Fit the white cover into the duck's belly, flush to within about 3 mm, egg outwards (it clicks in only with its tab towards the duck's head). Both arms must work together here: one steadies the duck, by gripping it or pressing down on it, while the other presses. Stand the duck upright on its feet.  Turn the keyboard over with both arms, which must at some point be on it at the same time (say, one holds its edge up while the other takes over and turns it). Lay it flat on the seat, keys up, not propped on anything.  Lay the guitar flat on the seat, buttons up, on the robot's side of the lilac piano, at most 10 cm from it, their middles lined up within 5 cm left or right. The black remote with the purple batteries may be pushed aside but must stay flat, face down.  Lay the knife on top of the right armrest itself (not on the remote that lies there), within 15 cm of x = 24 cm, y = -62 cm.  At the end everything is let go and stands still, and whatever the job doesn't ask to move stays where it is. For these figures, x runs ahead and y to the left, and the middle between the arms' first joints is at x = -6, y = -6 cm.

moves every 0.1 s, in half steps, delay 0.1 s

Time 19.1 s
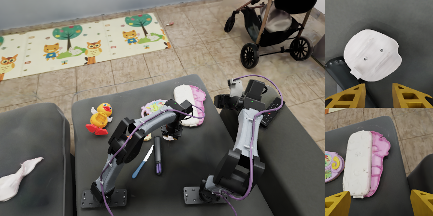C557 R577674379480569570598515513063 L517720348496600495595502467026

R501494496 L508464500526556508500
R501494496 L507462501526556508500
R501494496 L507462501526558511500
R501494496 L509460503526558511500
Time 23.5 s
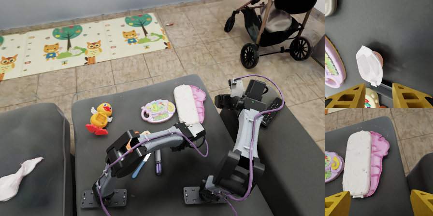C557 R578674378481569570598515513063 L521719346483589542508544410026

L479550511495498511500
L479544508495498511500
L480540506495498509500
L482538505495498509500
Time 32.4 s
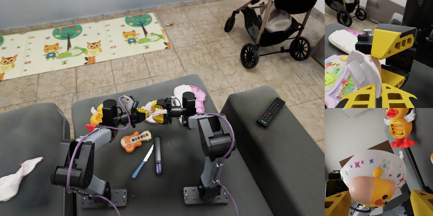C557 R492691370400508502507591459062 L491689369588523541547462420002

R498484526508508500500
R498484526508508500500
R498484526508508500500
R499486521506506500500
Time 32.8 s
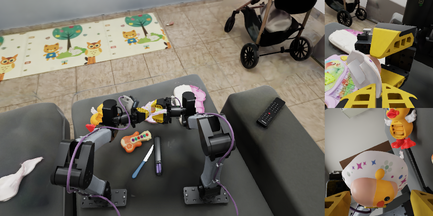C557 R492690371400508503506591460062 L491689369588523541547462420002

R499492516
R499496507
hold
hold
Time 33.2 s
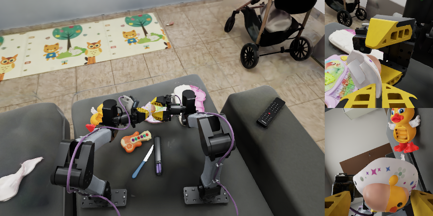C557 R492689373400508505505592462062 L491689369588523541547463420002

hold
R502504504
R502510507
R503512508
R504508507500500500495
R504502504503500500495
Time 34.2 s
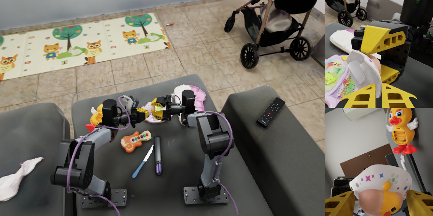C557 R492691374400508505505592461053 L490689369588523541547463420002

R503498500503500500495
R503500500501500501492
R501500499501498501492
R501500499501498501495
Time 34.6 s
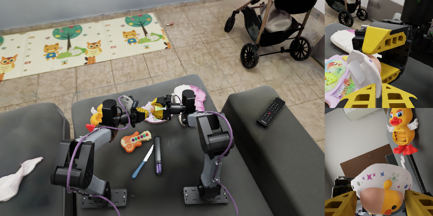C557 R492690374400508505505592461049 L490689369588523542548463420002

R501500499500498500495
R501500499500498500506
hold
hold
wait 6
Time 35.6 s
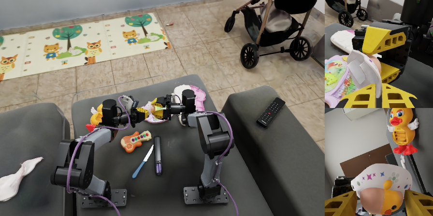C557 R492690374400508505505592461048 L490689369588523542548464420002

hold
hold
L500500500499500499515
L500500500499500499515
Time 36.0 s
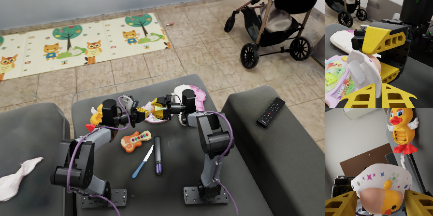C557 R492690374400508504505592462048 L490689369588523541547463420003

L499500501499500499511
L496504507
L496504507
L496506507500494503500
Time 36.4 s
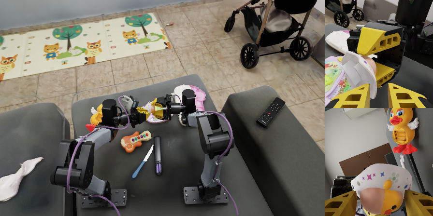C557 R492690374400508504506592462048 L491688368590522539544462419016

L496506507500494503500
L496506507500494503500
L477502498
L460496487
R520498499507504498500 L446494476
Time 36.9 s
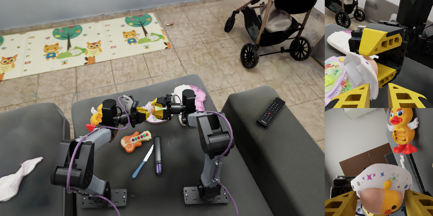C557 R492690374400508504506592462048 L490687369589522540546463419016

R541494500517506497500 L438500466
R533492500532506492500 L441516475487500505540
R518486498546508489500 L447528486479500505540
R497476492558506486500 L456532505475496506540
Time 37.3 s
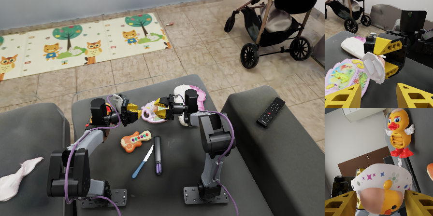C557 R496692376401510508507594466048 L480683369586521546551467421045

R487470493565508484500 L464526521476494508538
R483474495565508481500 L470530529475494509528
R482480496563508480500 L468546533471490511510
R484484496562510478500 L466556536468486511500
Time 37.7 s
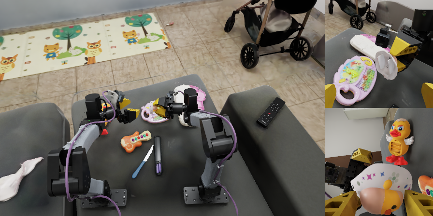C557 R495690376402514512513599491048 L474681374583526549555465424092

R486484498563510477500 L466558536468484514500
R489482497564508476500 L467556538468484514500
R490484496564508476500 L467556538469484515500
R490486496563506474500 L464558535469484515500
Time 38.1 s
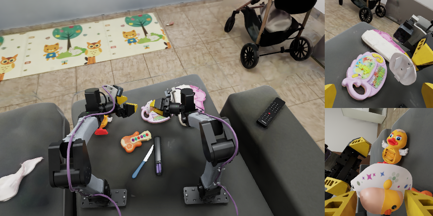C557 R492690376404520518523596516048 L470684381578535552562462432092

R490486496563506474500 L464562532469484515500
R493486493563506471500 L464562529468486514500
R493484493563506471500 L465562528468486514500
R494484492561504470500 L465562525469486515500
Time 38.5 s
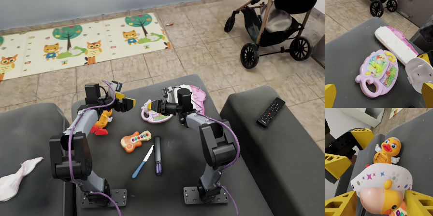C557 R489690376406525524533586539048 L465687388571544555570461440092

R497486492561502470500 L465562522468486516500
R498490490560502469500 L465562519468488516500
R501488490561502467500 L464564518468488516500
R500488489560500466500 L464566512466490515500
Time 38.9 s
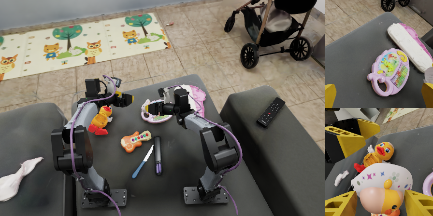C557 R488689376410531531543568559048 L461689394564553556577462448092

R503486489560500466500 L463568510465490517500
R503488489558498464500 L463568507465490517500
R505488489558498464500 L463568504465490517500
R505488489557498463500 L465568500465490517500
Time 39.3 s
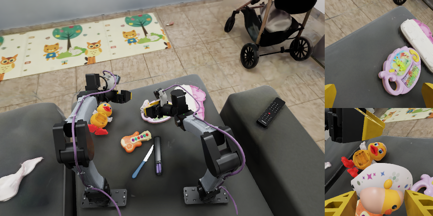C557 R486689375414536536550544574048 L457692399557562555582464456092

R507488487557496463500 L463570498465492517500
R508488486555496462500 L462570494464492518500
R510488487555496462500 L462568491464492518500
R511488486554494460500 L461568488462492517500
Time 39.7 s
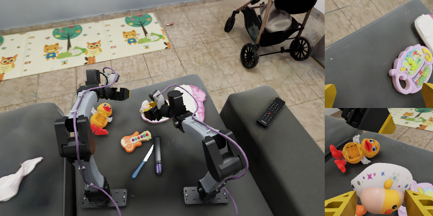C557 R486689374419541542552517584048 L453695403549570552587467463092

R511488486553494462500 L463568484462494517500
R514490488540496469500 L471564481466496512500
R514488488537496472500 L474564475468498511500
R514488488536496474500 L475562474468498511500
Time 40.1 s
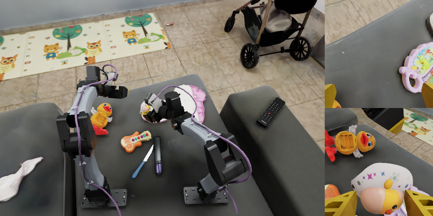C557 R486689373423545546548493587048 L448698404541577548591470470092

R512486487536496474500 L474558478471498511500
R511484486535496475500 L472558477471498511500
R512484487535496475500 L472558474468498511500
R514486488535496475500 L472558474468500511500
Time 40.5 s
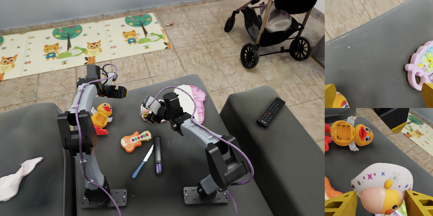C557 R486689372427548549543476587048 L446700405537582544593473473092

R514486488529496478500 L478556474471500508500
R512486490522498485500 L485554469473502505500
R511486491517502491500 L489552468476502502500
R510484493513502495500 L491548472479502502500
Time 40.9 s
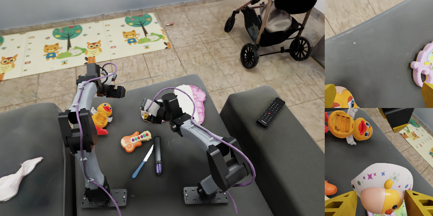C557 R487689372430550551537465586048 L444701405533585541594475476092

R508482491511502497500 L491546475480502501500
R508482491510502498500 L492546476480502501500
R507484493508502500500 L494540478483502500500
R503490497 L497526483487502502500
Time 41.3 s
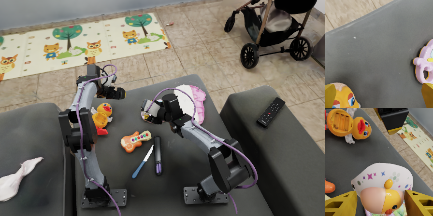C557 R487688371431549553537461584048 L443705403533587537594475477092

L500510489494502500500
L501500496
hold
hold
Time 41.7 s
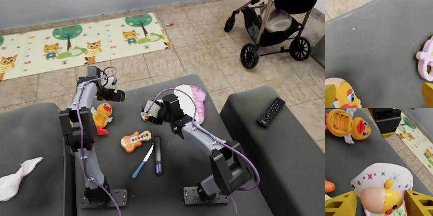C557 R488687370431549554537460584048 L442707401533589533594474477092

R500498497512496490500 L492502500496498504500
R503496494523492478500 L483508500489498509500
R505496491532488469500 L474512498485496513500
R508492491534486464500 L470520494481496515500
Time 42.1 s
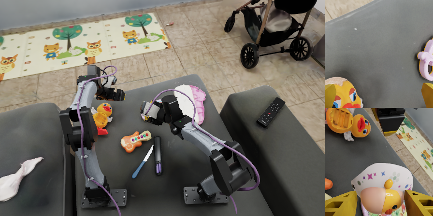C557 R488687370433549555533453582048 L441707402531590531594476478092

R512498490534486458500 L470522482476496516500
R515504487533486457500 L468522481476496516500
R518504487533486454500 L468520475476498516500
R521504487533486454500 L468518473475498518500
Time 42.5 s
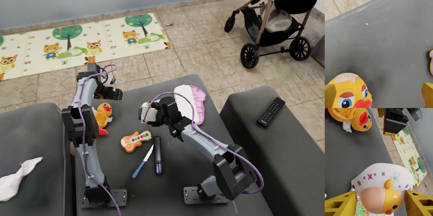C557 R488685368437550559516434573048 L437709402523594525596481481092

R521504487531486452500 L467518471474498516500
R522508485530486451500 L468518470474498516500
R524508487528486450500 L468518467472500515500
R524508487527486448500 L468518461471500516500
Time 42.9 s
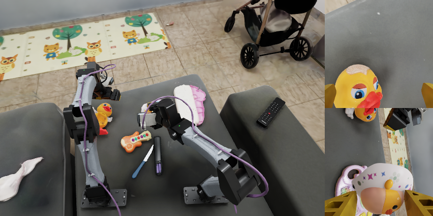C557 R489684366443552563496421561048 L432710401516597516598487483092

R524508487524486451500 L471516461472500515500
R524506487521488457500 L472514460474500513500
R522504491519490463500 L478512462476500513500
R521504492515490467500 L479510467479500511500
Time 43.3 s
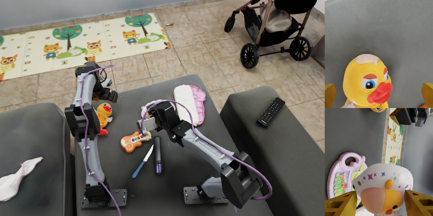C557 R491684364449554566474416548048 L428711398510599507598492483092

R520506491513492468500 L481510468479500511500
R518508490512492470500 L482510469480500509500
R517506488511492471500 L481510468480500509500
R515506492506494479500 L486510471483500506500
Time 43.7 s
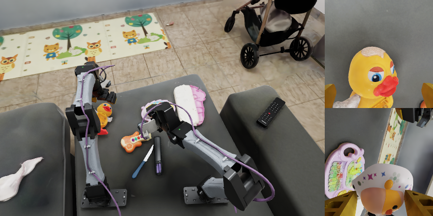C557 R493684364452555569461417539048 L426711396506600502598495483092

R513508495502498486500 L491508478487500505500
R510510495498500490500 L495508482489500503500
R508508497497502494500 L495508485490500502500
R507508496497502494500 L497508486492500503500
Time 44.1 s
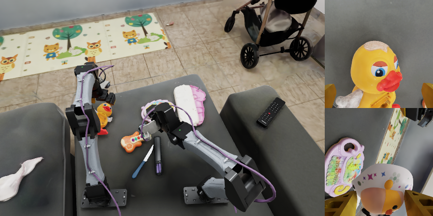C557 R494683363454555570455418536048 L424711394504600499599496483092

R507508496 L498510484492500503500
R506506497 L498508487493500502500
R504504498 L500508489494500500500
L501508490
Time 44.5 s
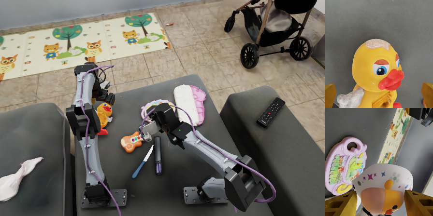C557 R495685363456557569454419537048 L424711393503600497599497483092

L501508493
L501506496
hold
hold
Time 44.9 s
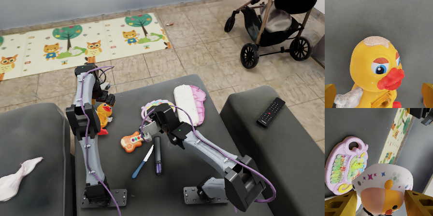C557 R495685363456558569453420537048 L424712392503600495599496483092

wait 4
L499512499500500500500
L496524496497498500500
L496532499
L493528510
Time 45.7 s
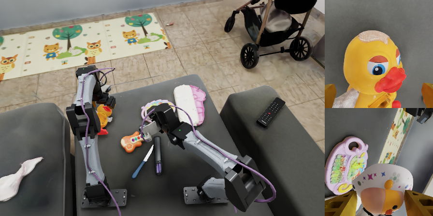C557 R495685363456558569453420537048 L424716390504599490598494484092

L492528512506498503500
L495520514507496501500
L500514514507496501500
L503516514506496500500
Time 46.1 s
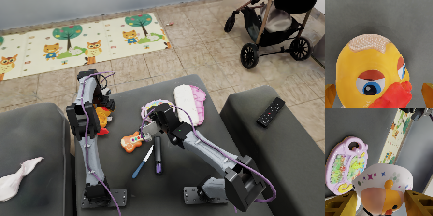C557 R495685363456558569453420537048 L423721389502599489599496484093

L503516511506496500500
L506510511506496500500
L506512511
L506510511
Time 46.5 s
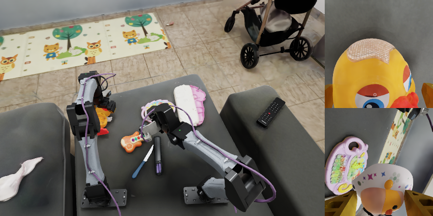C557 R495685363456558569453420537048 L422724389501599489599497484093

L507512510
L507512510504496498500
L507506510
L507500510
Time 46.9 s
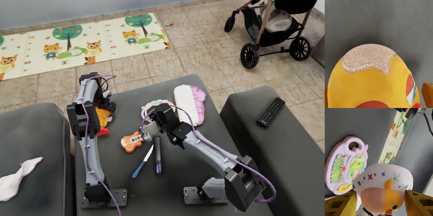C557 R495685363456558569453420537048 L422727389501599489599497484093

L507500510
L507500510
L507500510
L507500510
L507500510
L506500508
L506500508
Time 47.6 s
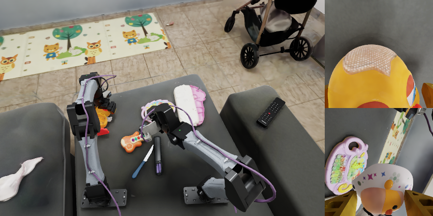C557 R495685363456558569453420537048 L422727389501599489599497485093

L506500505
L504500504
hold
hold
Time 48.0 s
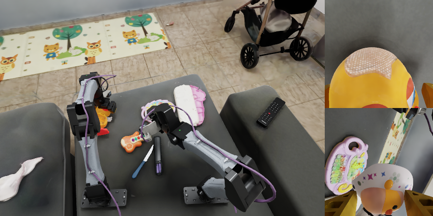C557 R495685363456558569453420537048 L423727390502600490599497486093

hold
hold
L500500500500500500495
L500500500500500500495
L499500499497500500495
